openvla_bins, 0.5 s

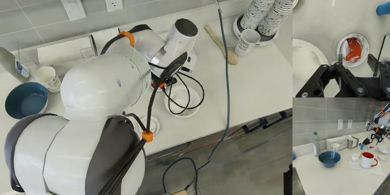R 66 -86 883, -14 33 93, -46 -86 23, 52. Camera 846, 0 -42 -91

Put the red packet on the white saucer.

127 128 128 128 128 128 158
